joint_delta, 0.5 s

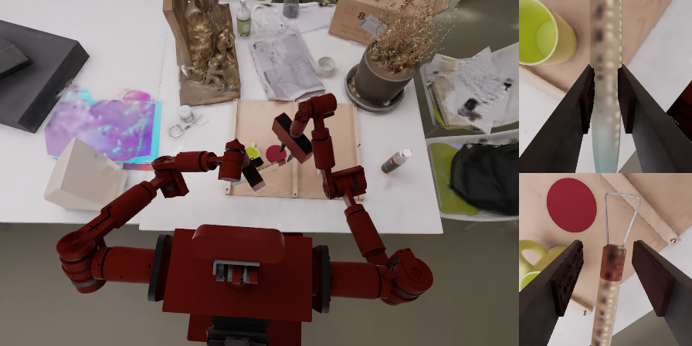R joints 163 -106 -99 -56 12 130 75, 427 -118 158, -3 8 -100, -75 -66 -3, 40. L joints -143 -112 161 -91 -45 111 -39, 336 1 162, 9 -14 -99, -82 -57 0, 16. Camera -2 -32 1166, 33 1 -94, 6 -100 1

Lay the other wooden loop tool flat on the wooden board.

R510462517489488539596501 L500500500500500500500484
